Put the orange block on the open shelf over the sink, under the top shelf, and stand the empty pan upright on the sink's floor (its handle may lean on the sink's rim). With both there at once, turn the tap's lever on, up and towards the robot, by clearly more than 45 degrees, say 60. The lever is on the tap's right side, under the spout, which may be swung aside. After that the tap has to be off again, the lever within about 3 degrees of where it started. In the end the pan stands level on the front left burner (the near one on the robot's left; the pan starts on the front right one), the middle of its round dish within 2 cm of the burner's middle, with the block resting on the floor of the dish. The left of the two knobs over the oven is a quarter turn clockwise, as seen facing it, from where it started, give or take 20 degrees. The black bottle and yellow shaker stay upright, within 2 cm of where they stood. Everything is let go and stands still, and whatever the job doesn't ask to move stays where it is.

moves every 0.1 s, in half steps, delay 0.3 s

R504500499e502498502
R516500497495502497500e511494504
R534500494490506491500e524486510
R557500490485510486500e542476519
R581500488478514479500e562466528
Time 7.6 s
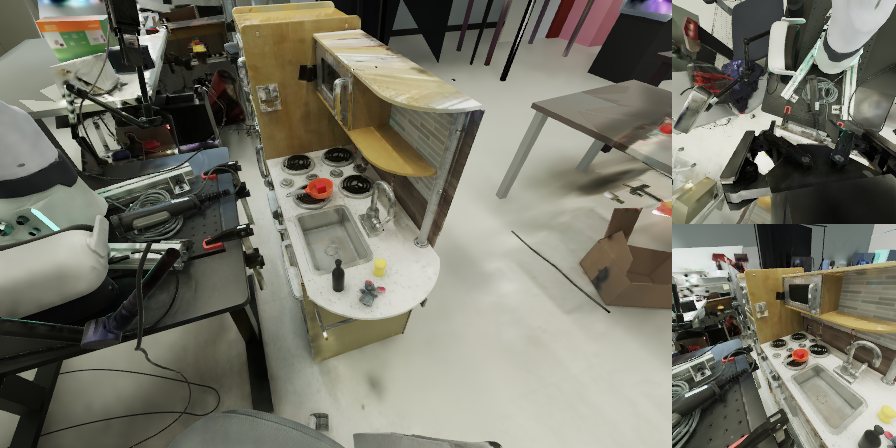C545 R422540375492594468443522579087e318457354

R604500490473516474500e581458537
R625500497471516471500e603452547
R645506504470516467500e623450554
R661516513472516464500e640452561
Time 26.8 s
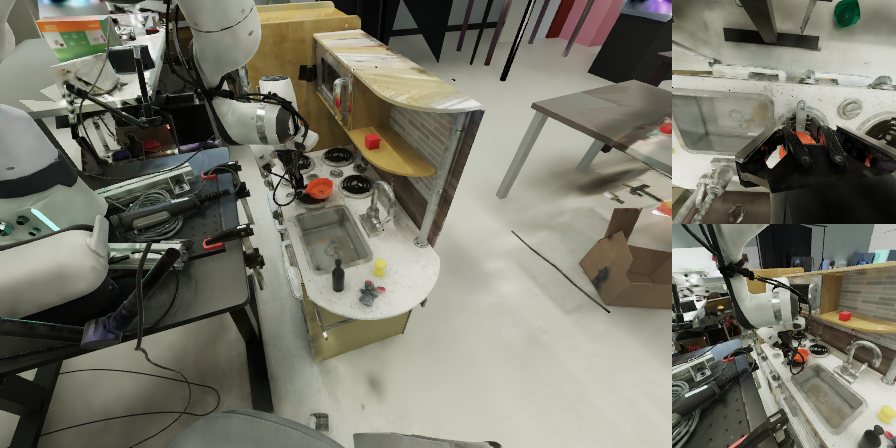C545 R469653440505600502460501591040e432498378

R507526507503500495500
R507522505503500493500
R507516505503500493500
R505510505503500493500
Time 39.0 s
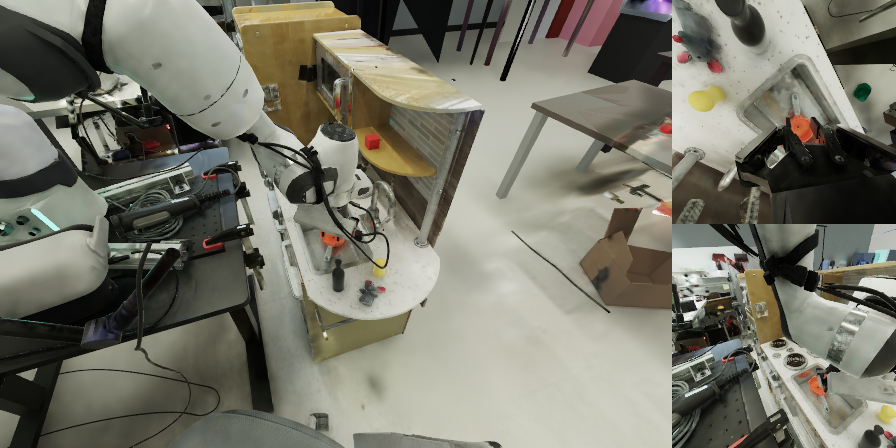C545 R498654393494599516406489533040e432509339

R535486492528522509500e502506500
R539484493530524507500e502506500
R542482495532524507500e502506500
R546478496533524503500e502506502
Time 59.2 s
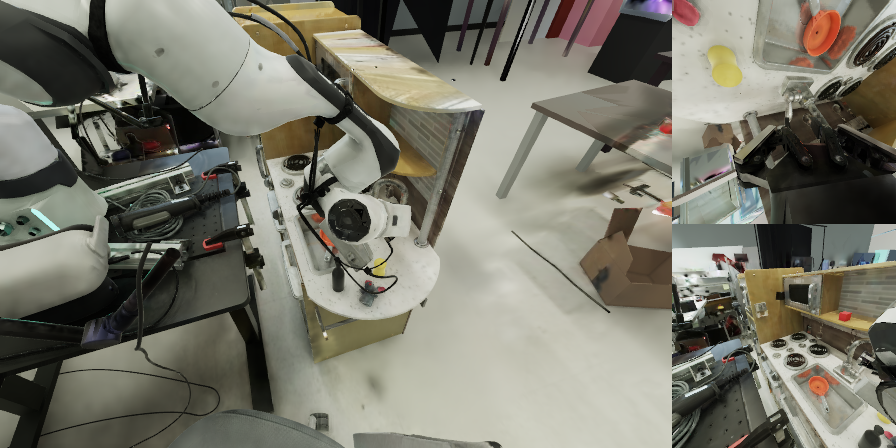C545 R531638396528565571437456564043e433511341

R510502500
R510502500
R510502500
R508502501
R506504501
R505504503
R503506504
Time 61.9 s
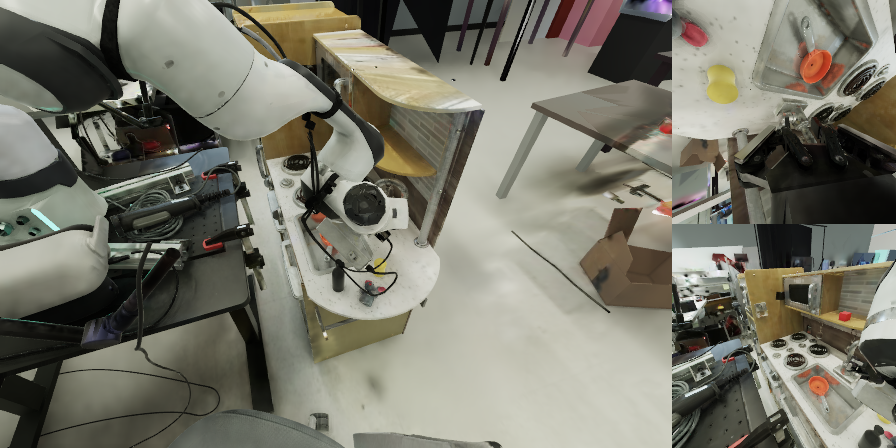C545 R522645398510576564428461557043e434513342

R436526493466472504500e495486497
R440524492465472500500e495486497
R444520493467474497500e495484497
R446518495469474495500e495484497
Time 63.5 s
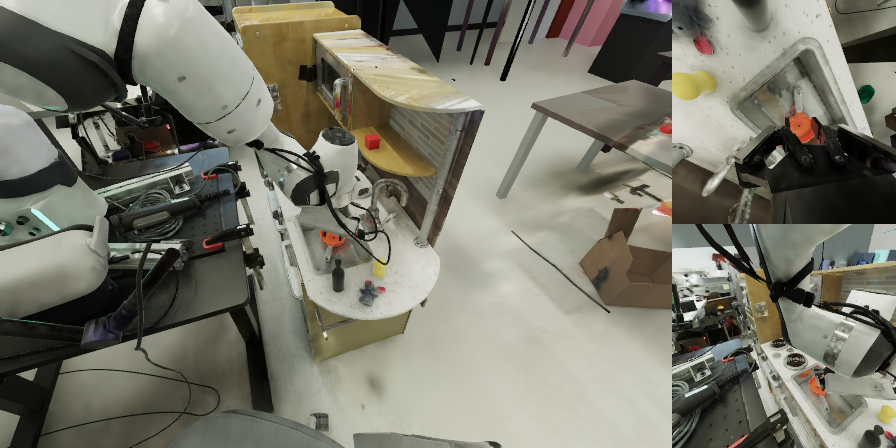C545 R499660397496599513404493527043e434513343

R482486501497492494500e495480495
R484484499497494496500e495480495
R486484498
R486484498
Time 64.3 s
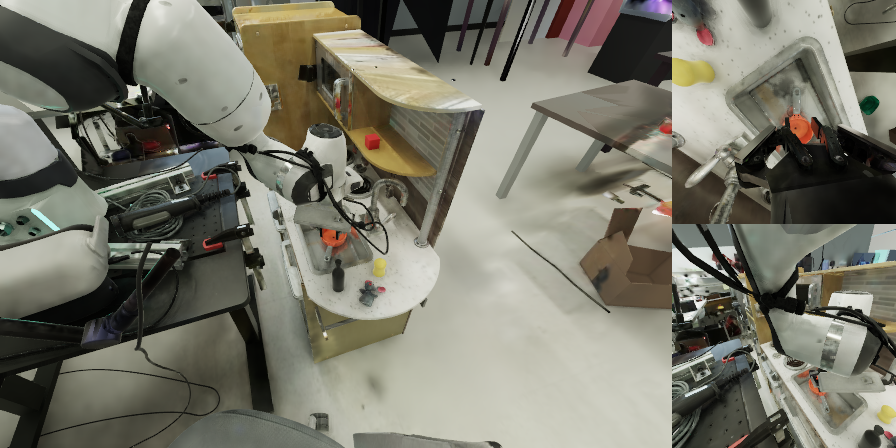C545 R496660399500600509402499520043e434513343

R497494496
hold
hold
R502504502
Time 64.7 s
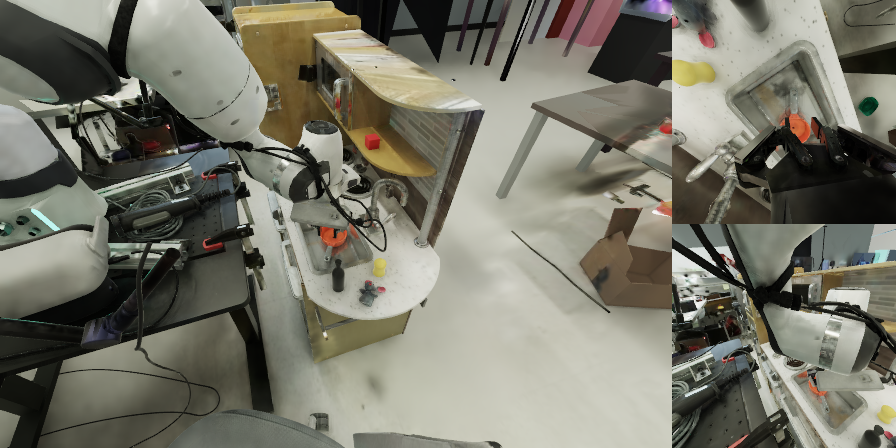C545 R495658398501600508402499520043e434511342

R502504502
R502504502
R502504502
R502504502
R502504502
R502504502
R502504502
R504524499
R504544497
R505568495
R507582493
R510580496
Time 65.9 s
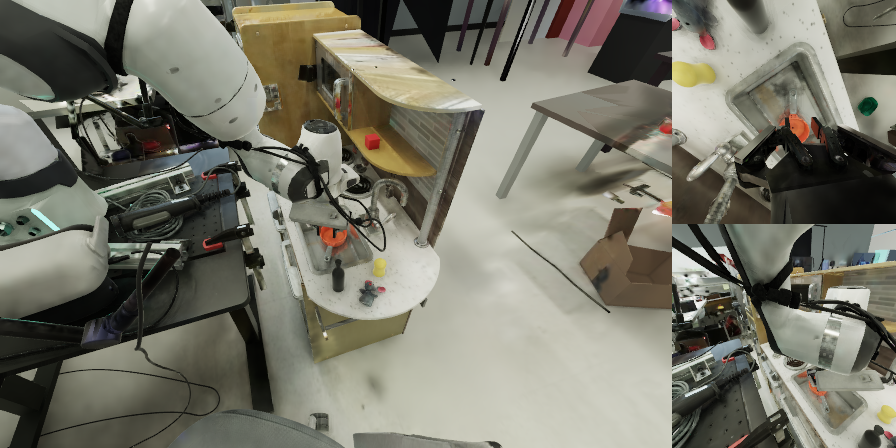C545 R494658398501600508402499519043e433511342

R512572498
R514562500
R516552499
R516542499
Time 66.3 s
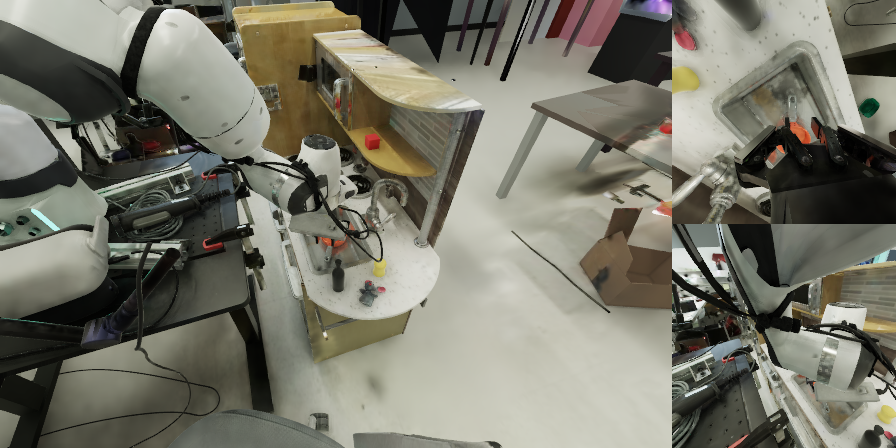C545 R493667397500600509402498520043e435517342

R516538499
R514534498
R512534498
R512534498
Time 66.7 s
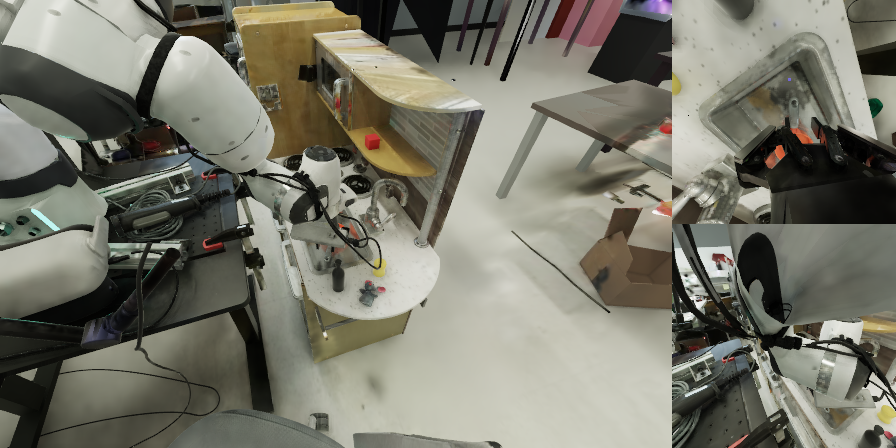C545 R493673397500600509402498520043e435522343

R510534498
R510530498
R510524498
R512520498
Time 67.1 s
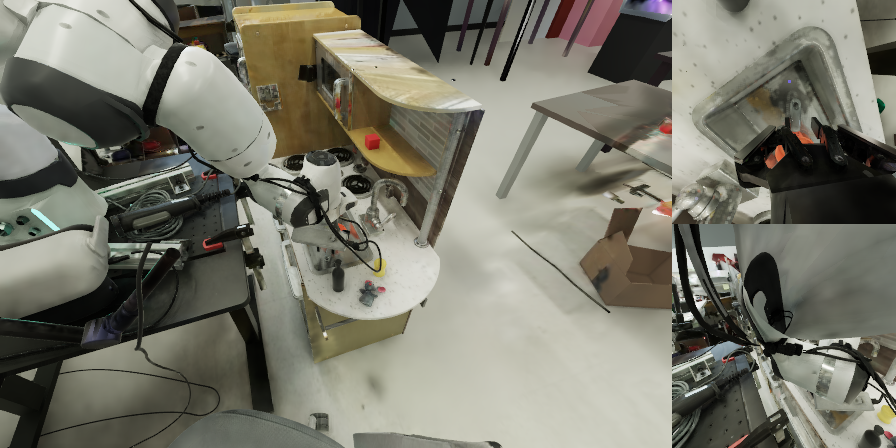C545 R494676397500600509402498521043e436525344

R511516496
R510514496
R510512496
R508512497
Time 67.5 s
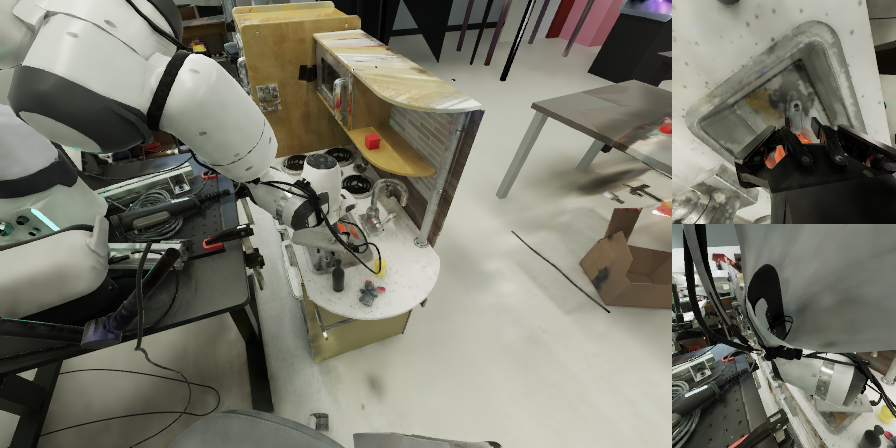C545 R494677397500600509402498521043e436526344

R508512497
R504510499
R502506500
hold
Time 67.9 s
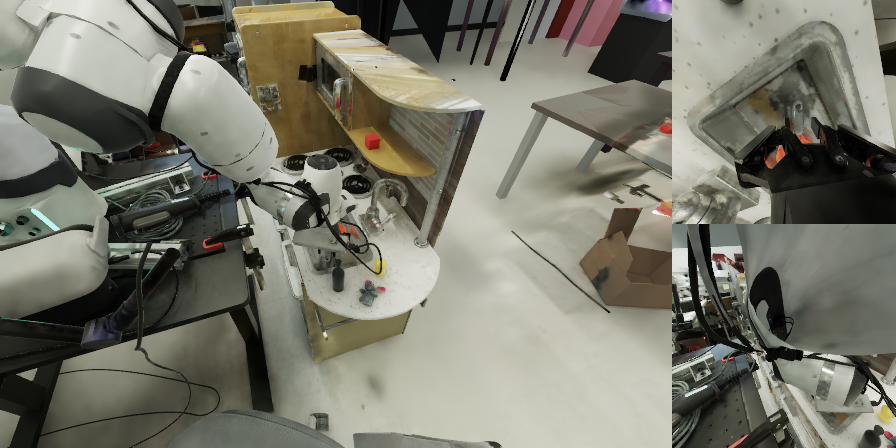C545 R494678397501600508402499521043e436527345

hold
hold
hold
hold
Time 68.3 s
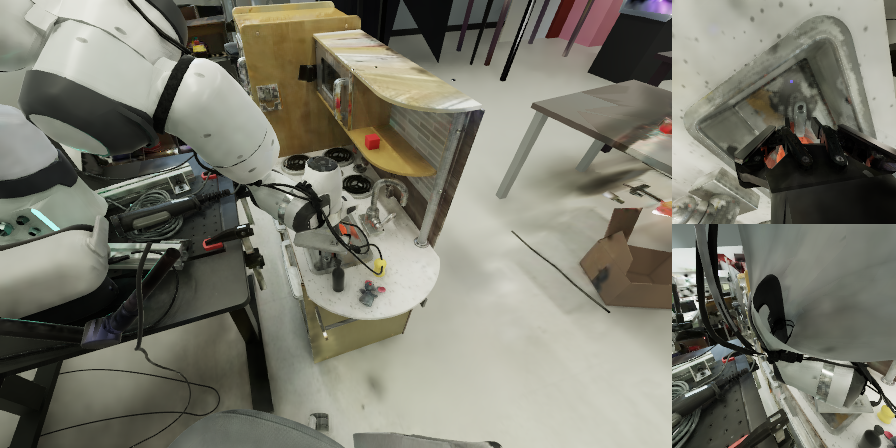C545 R495679397501600508402499520043e436528345

hold
R498498500500500500460
R498498500500500500460
R498498500500500500460
R498498498500500500469
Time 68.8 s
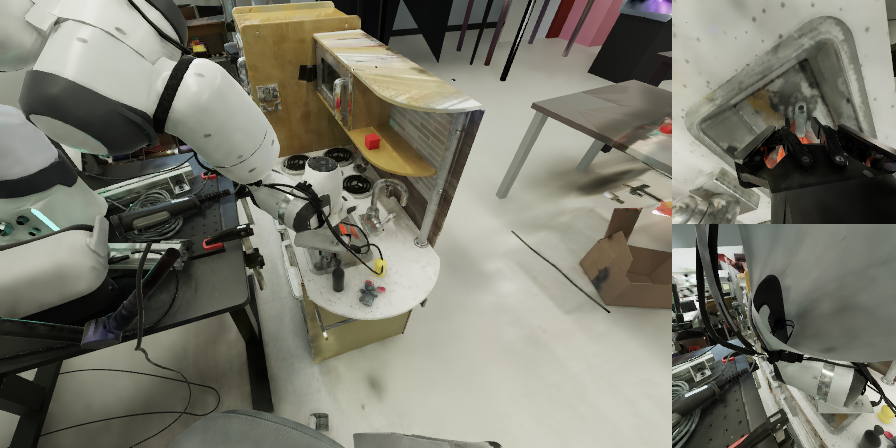C545 R495679397501600508402500519041e436528345

R498498498500500500478
R498498498500500500481
R498498498500500500481
R498498498500500500481
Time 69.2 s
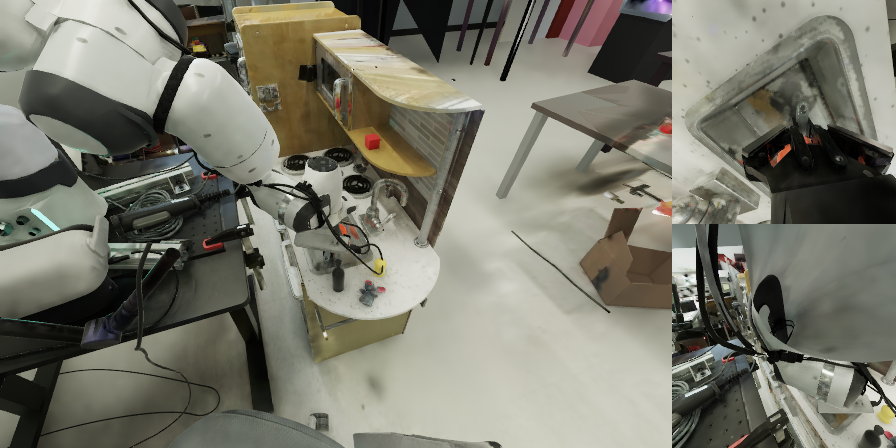C545 R495679397501600508402500519019e436528345

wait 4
R498472500
R498446500
R498402500
R498362500
R492336501
R484326501497504505490
R461364523495506507490
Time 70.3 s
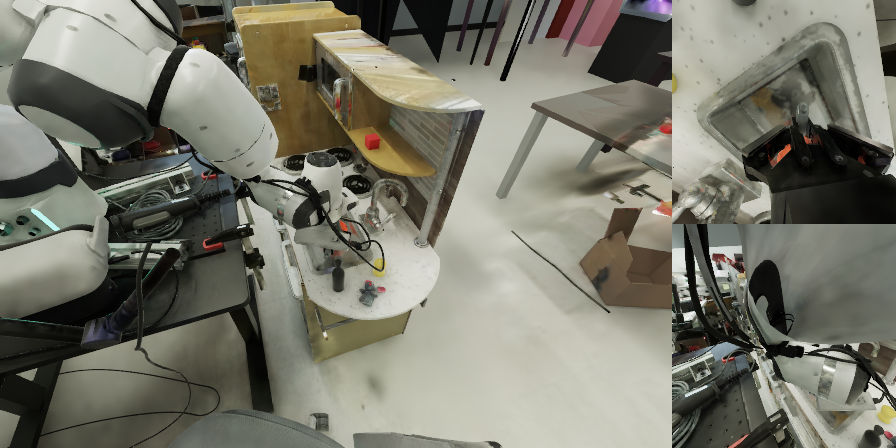C545 R496674397503600509402501519019e436523344

R445406548495510507490
R433444568495512509490
R433472582495512509490
R440482587495512507490
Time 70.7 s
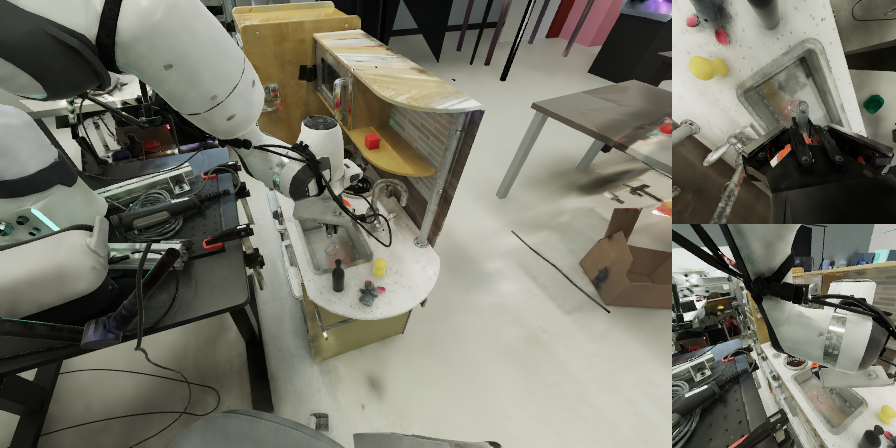C545 R497653400505599511402503519019e433508341

R450486588494514503490
R468486560496512501490
R473488557496510499490
R473488557496510499490
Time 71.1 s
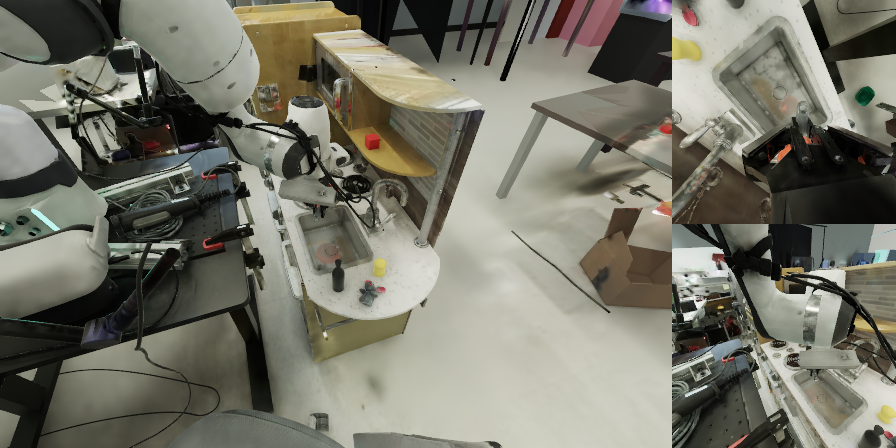C545 R488650412502599511403499523019e433502347

R469490568496512499490
R477490555496510499490
R476490559495510497490
R474490563495510497490
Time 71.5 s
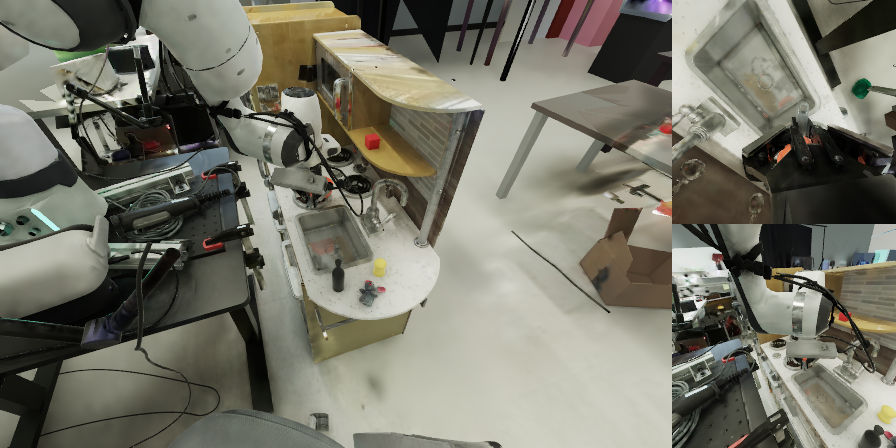C545 R482649422501599510404498527019e434502353

R470490572495512497490
R477490557495510497490
R478490561495510497490
R478492563495510495490
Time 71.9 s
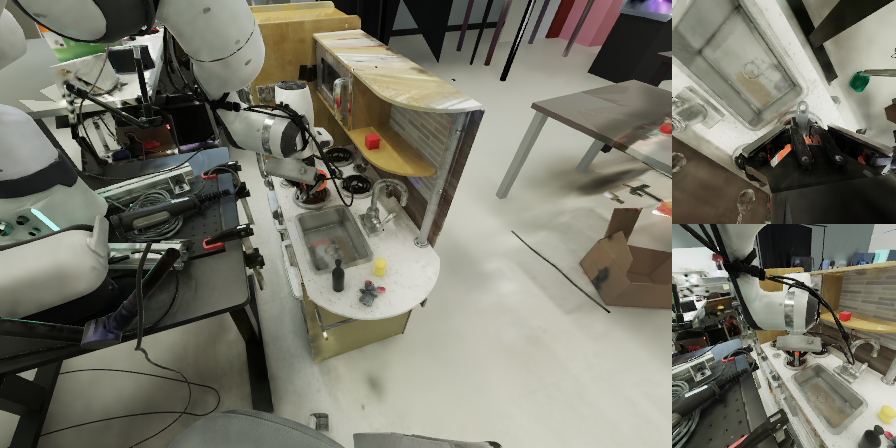C545 R476650432501599510405498530019e434501360

R476492573497512494490
R485492557497510494490
R484492564497510496490
R487492569497512494490
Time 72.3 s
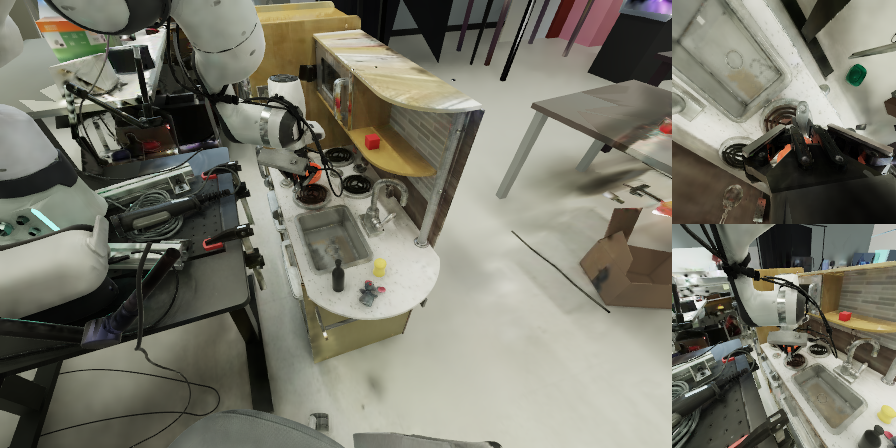C545 R470650442501600510406497534019e435501367

R483494578497512494490
R490496563495510495490
R487498569495510497490
R486500571495512497490
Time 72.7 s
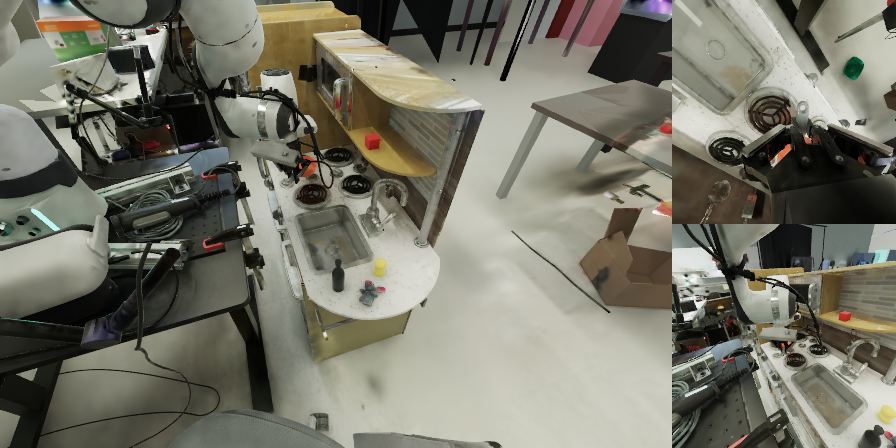C545 R465649452501600510407497537019e434501374

R481502578495514497490
R486504563493512497490
R483508568494512499490
R483512570494512499490
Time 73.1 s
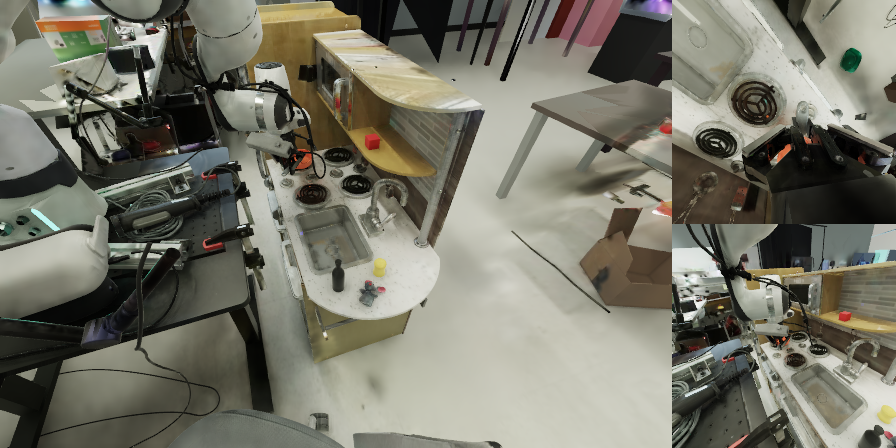C545 R460648462502599510408498540019e433501381

R483514570496512499490
R487514557496512501490
R494524546496510501490
R499532533494510501490
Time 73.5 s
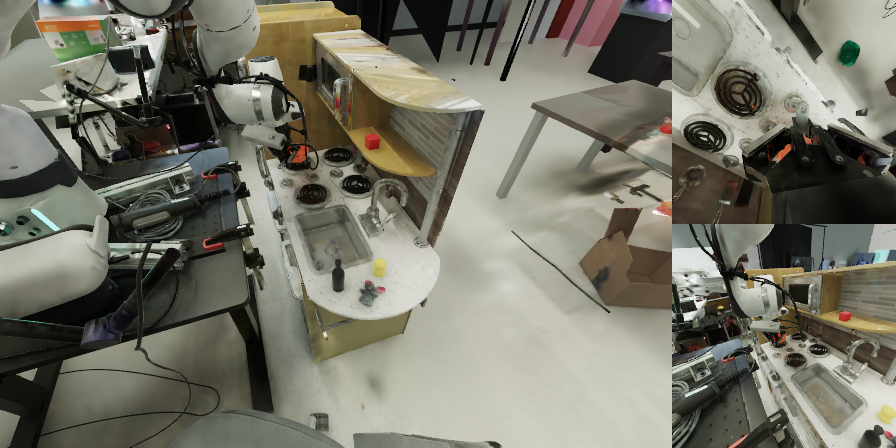C545 R456648471504599510410499543019e432502388

R503538528494508501490
R506534521496508501490
R507532517496508501490
R509530515496506501490
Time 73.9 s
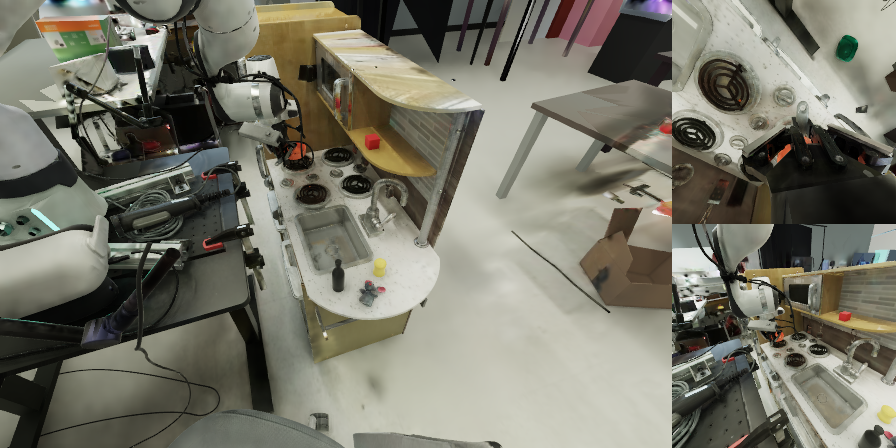C545 R453650477504599510411499545019e431504392

R510530512496506499490
R510530512496506499490
R510530512496506499490
R510528512498506498490
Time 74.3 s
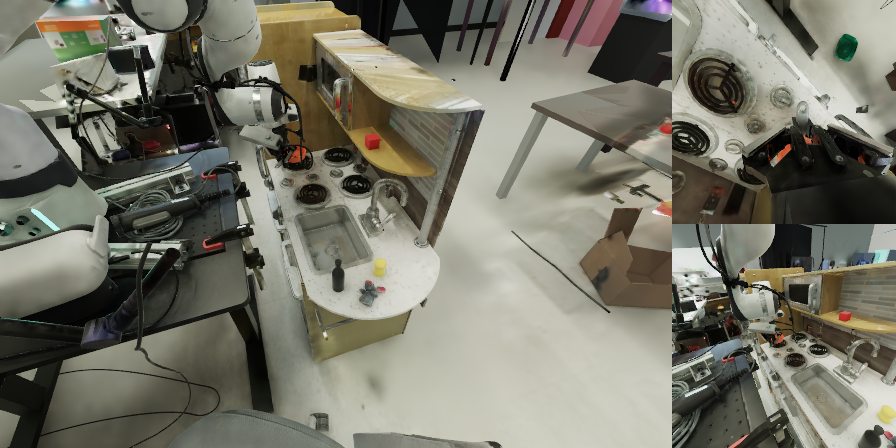C545 R452653478503600509411498546019e431507394

R510522512
R510516512
R511512514
R511510514
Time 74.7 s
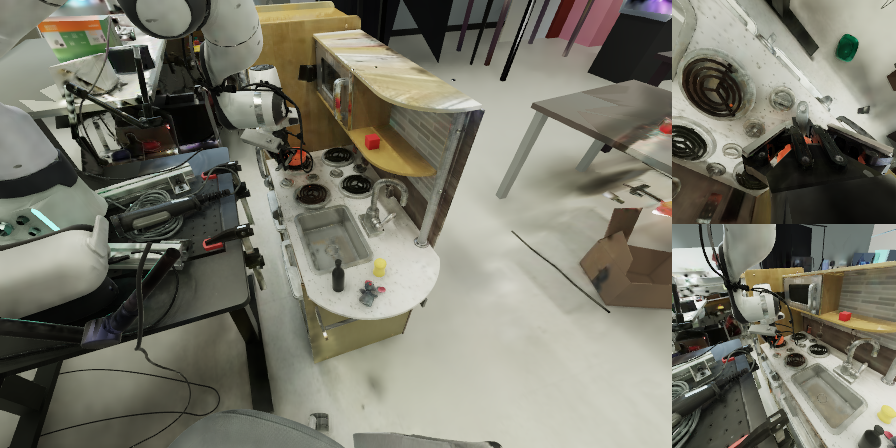C545 R452656478503600508411499546019e431509395

R508508513
R505508507
R504504501
R504502497
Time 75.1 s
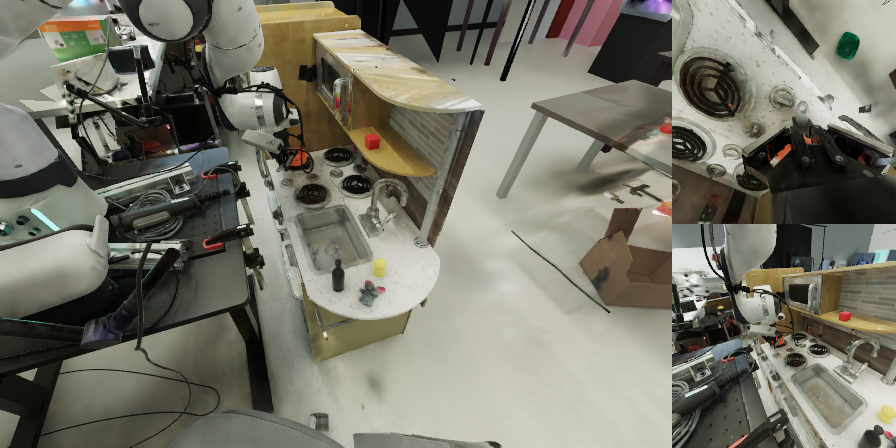C545 R453657479503600509412499547019e431511395

R503500495
R501498496
R497498496
R497498496
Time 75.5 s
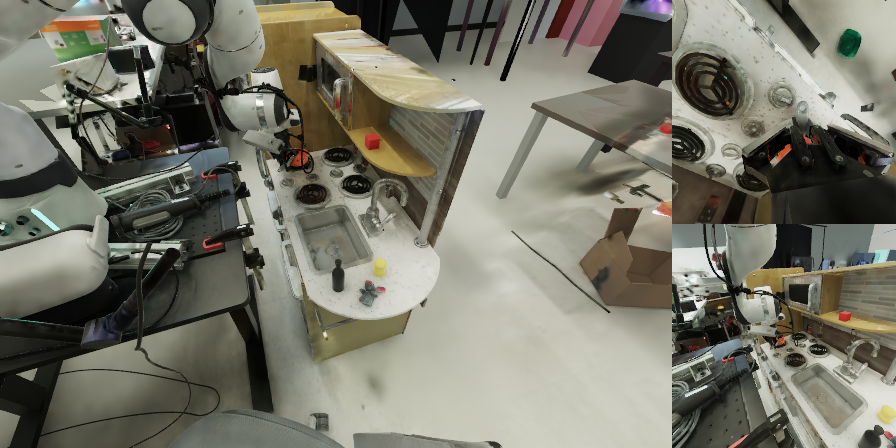C545 R454658480504600508412499548019e431512396

R497498496
R497498496
R497498496
R497498496
R497498496
R497498496498498500527
R498498498498498500527
R498498498498498500527
R496496503502498500519
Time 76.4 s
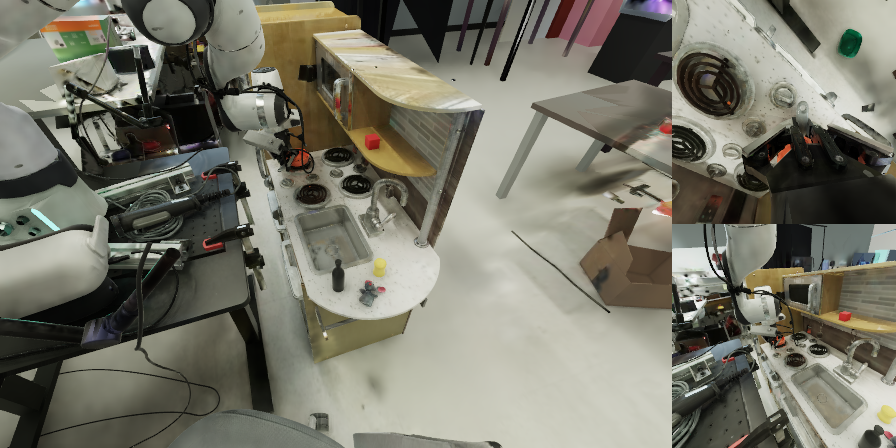C545 R454658480504600508412500548019e431512396

R497496505502498502511
R497496505
R498496502
hold
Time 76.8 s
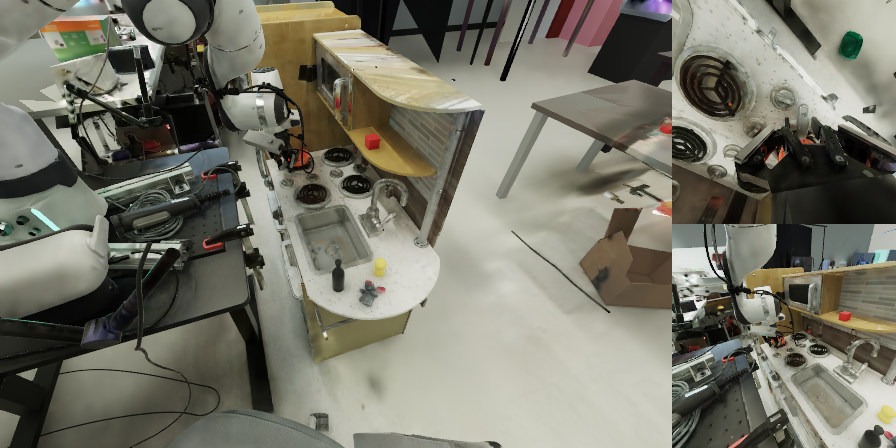C545 R454658479504600507412501548044e431512397

hold
hold
hold
hold
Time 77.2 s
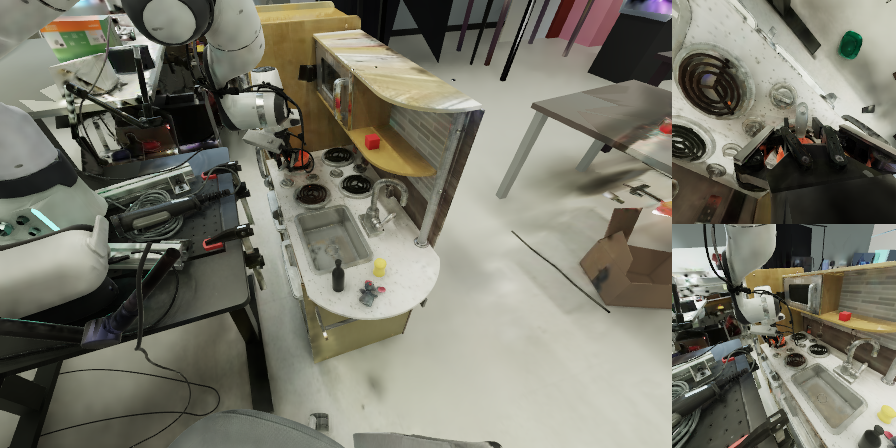C545 R454658480504600507412500548046e431512396

R496500503
R496474503
R496448503
R507410491502506498500
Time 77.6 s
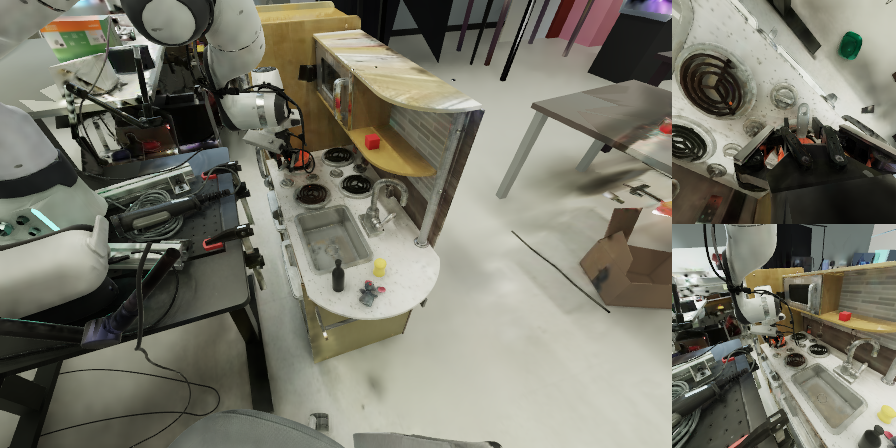C545 R454658479504600507412500547046e432511396

R518378475501510494500
R541372442504522487500
R559376415509532482500
R567388395512540478500
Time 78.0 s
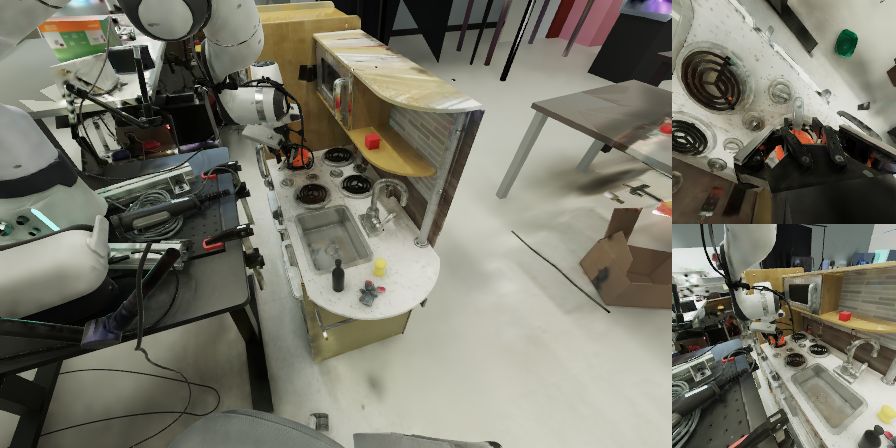C545 R454652481503599510412498548046e431508394

R574398386514544475500
R574404384516546475500
R573402390516546475500
R571400395516546475500
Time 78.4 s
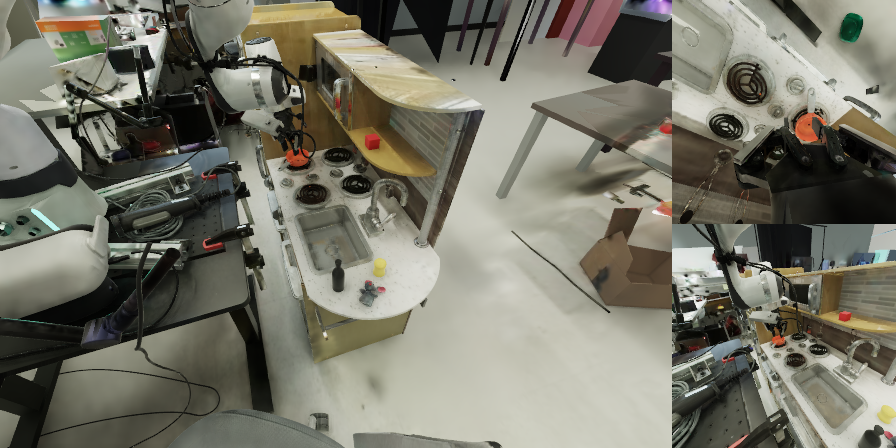C545 R463635472512598515420501559046e428493386

R572398398518546475500
R574396400518548475500
R575396402518548475500
R579398403518546475500
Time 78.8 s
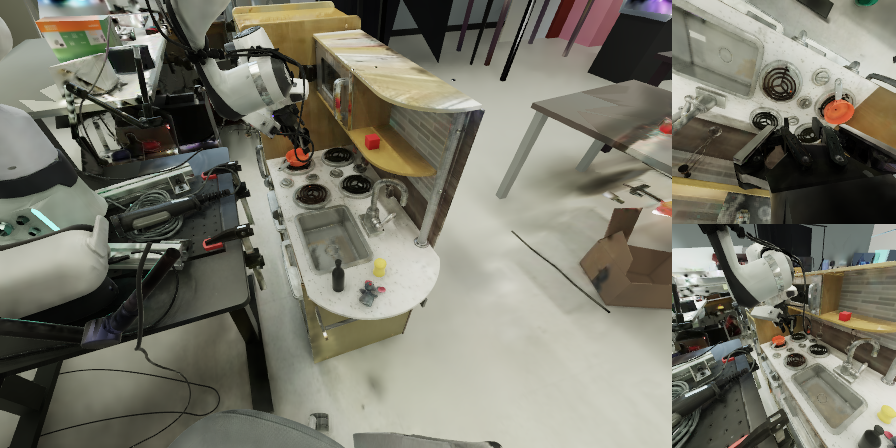C545 R475623457527594518435504576046e422480380

R581400405520544476500
R579412418517536481500
R576426432516528485500
R570436447512522488500
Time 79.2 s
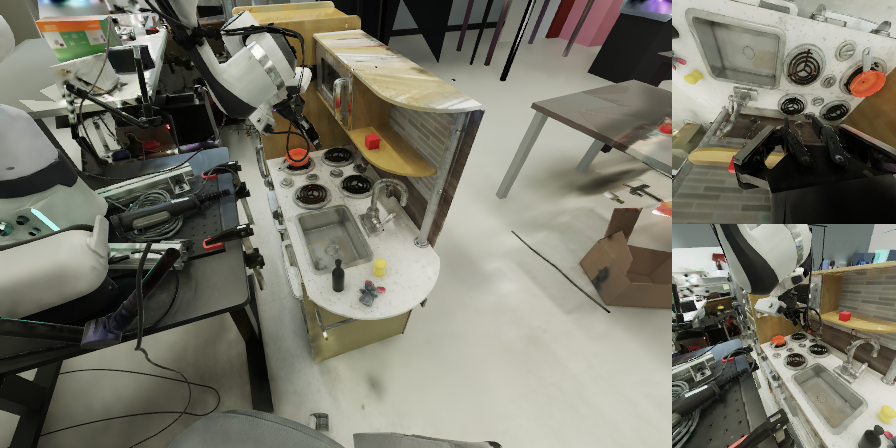C545 R487610442543588518454504589046e416471376

R548456474509514490500
R556462484507508493500
R559466492507504495500
R565468491507504495500
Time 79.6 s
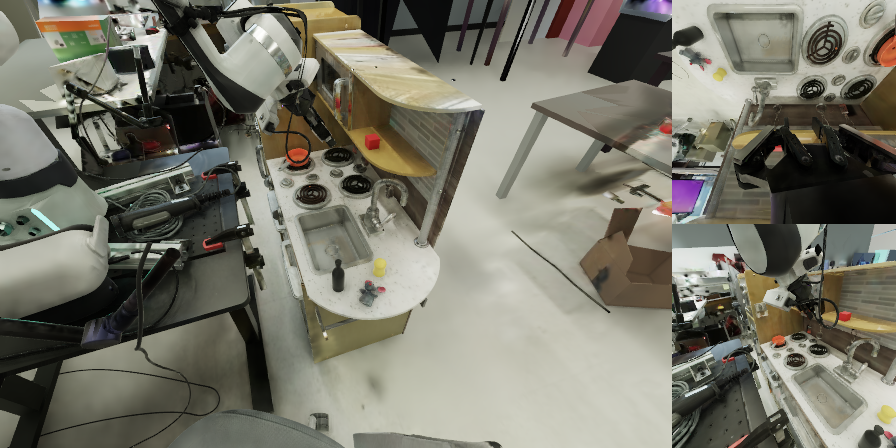C545 R498601430552584516468502595046e412467370

R565472489506502497500
R557480490
R550486496
R544492499
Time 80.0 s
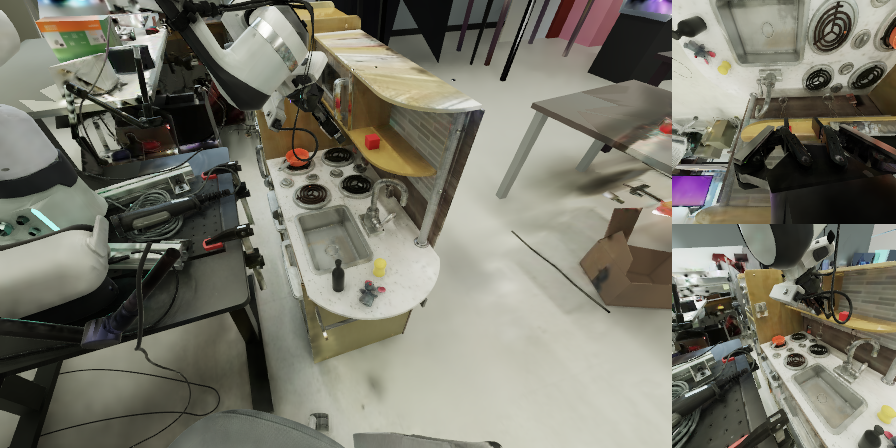C545 R505596427554583515471501596046e412466369

R541496501
R539498503
R537500504
R537500504
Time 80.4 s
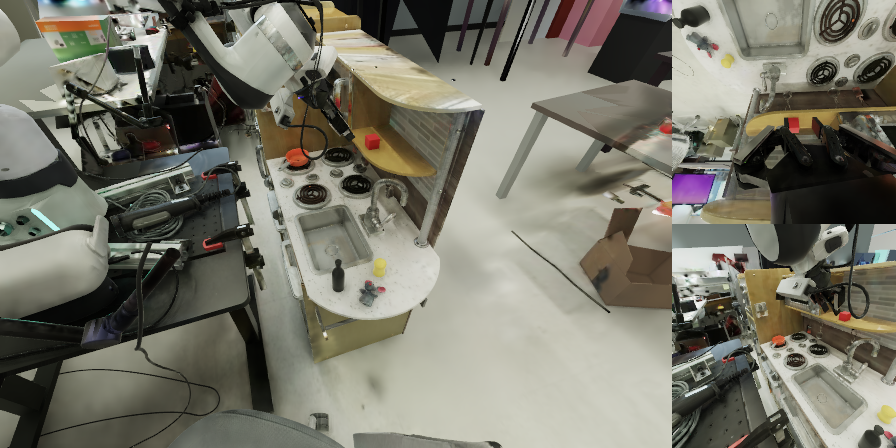C545 R510593425555582515472501596046e412467368

R535500504
R529502505
R526504508
R522504508
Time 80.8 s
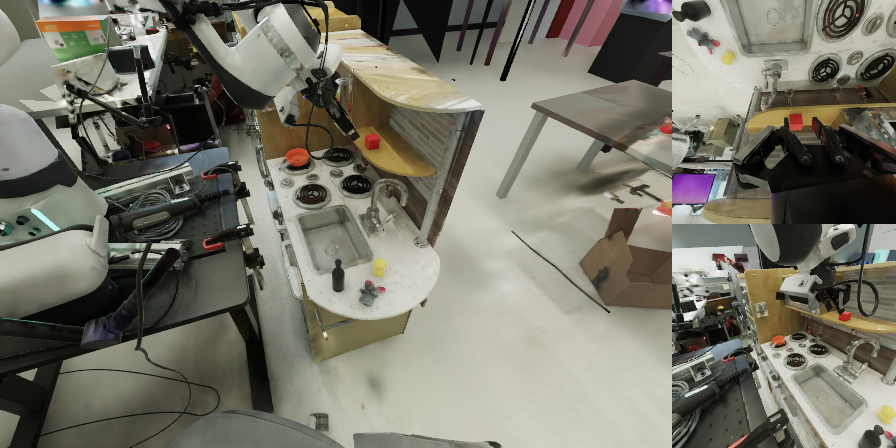C545 R512592424555582515472501596046e413467368

R520504509
R520504509
R520504509
R517504507
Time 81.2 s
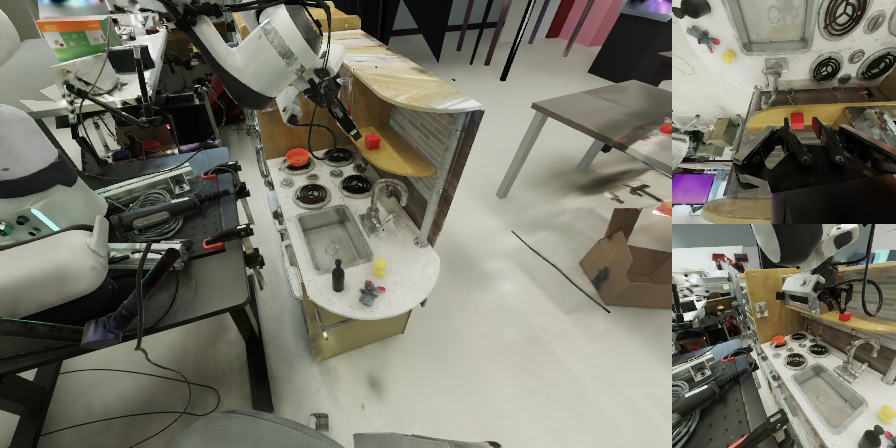C545 R513592424555582515472501596046e413468368

R513504506
R507502505
R503500504
hold
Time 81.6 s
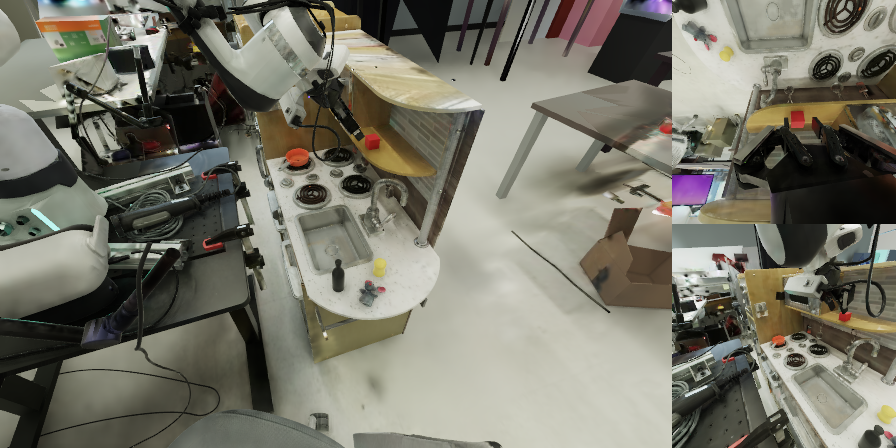C545 R515593424555582517471500596046e414469368

hold
R498498498
R497498496
R497498496
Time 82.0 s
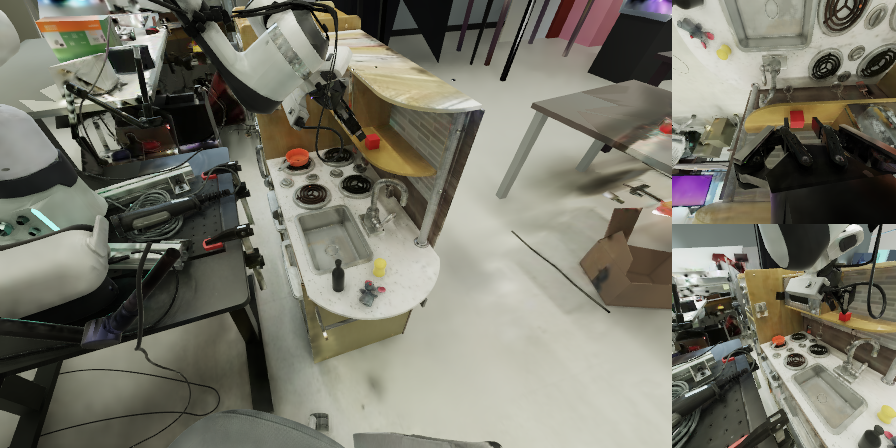C545 R516593425555582517471499596046e415470368

R497498496
R498498498
R498498498
R498498498
R515506506
R530514511
R530514511
R537526514
R537536512
R537538512
R534536508
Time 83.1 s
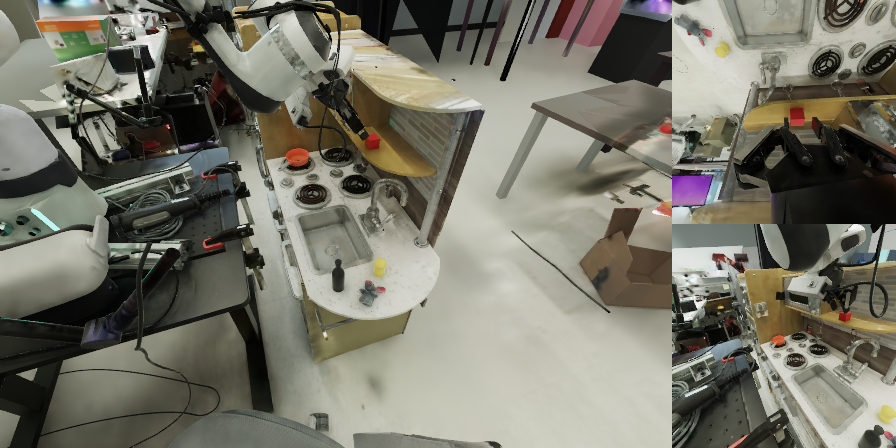C545 R518593426555582518471499596046e416471368

R530532507
R528530507
R525528506
R525526506
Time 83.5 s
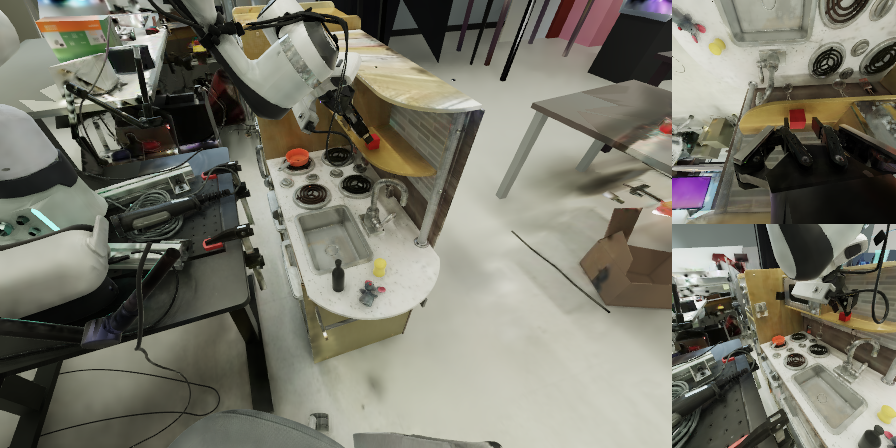C545 R521597427554582518470498596046e419474369

R525526504
R523524502
R518520501
R516516501
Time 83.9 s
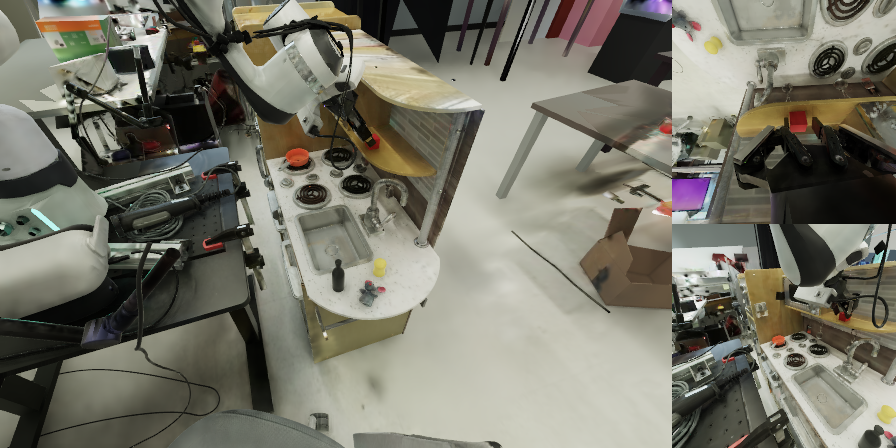C545 R523599428554582518471498596046e421477369

R514512500
R512510500
R512508500
R510508500
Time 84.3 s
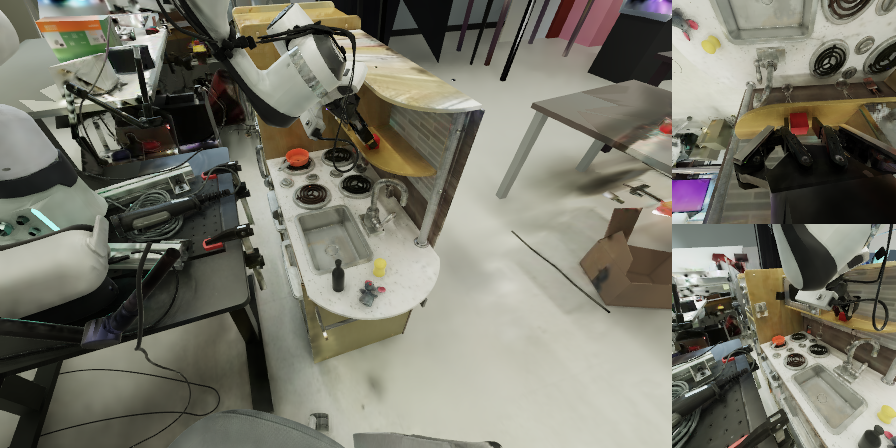C545 R524601428554582518471498596046e423478369

R508508501
R506508501
R504504501
hold
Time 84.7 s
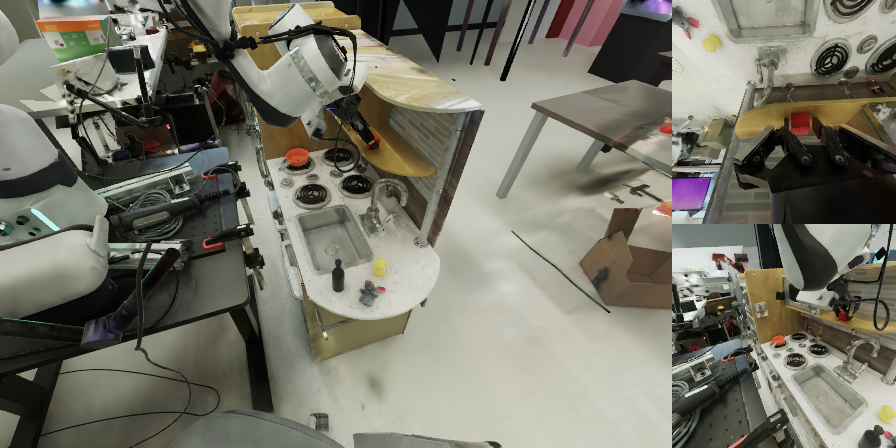C545 R525601428554582517471499596046e423479369

hold
hold
hold
hold
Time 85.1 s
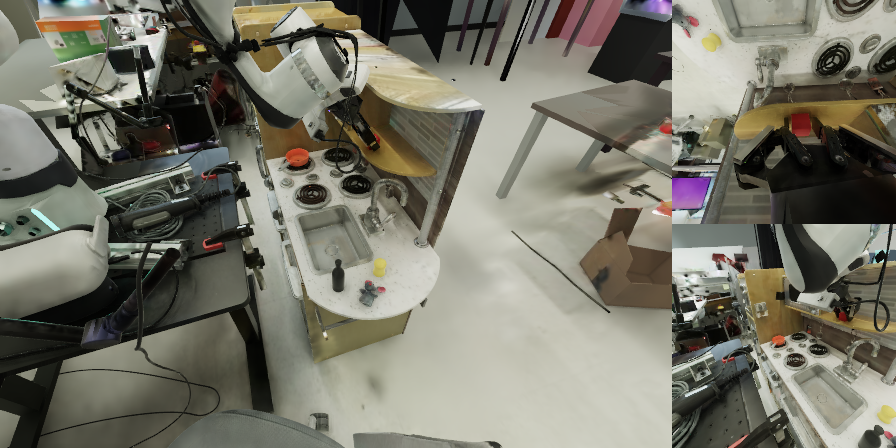C545 R526602428555582517471500596046e424480369

R498498500500500500460
R498498498500500500460
R498498498500500500460
R498498500500500500466
R498498498500500500470
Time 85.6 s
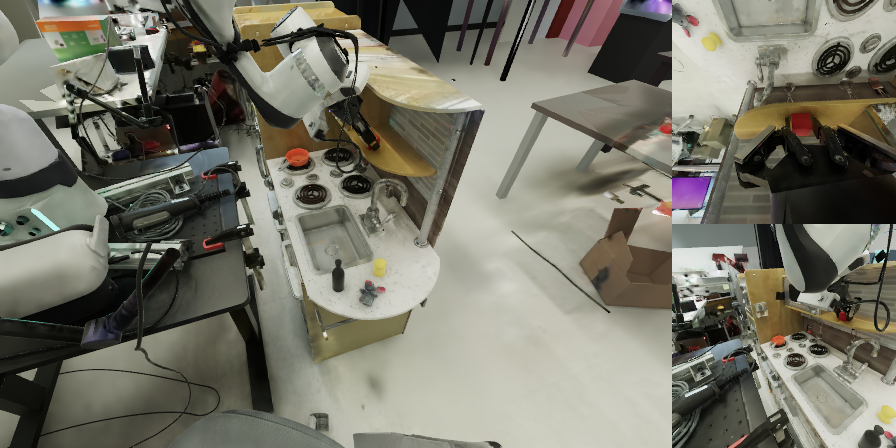C545 R526602428555582517471500596038e424480369

R498498498500500500470
R498498498500500500470
hold
hold
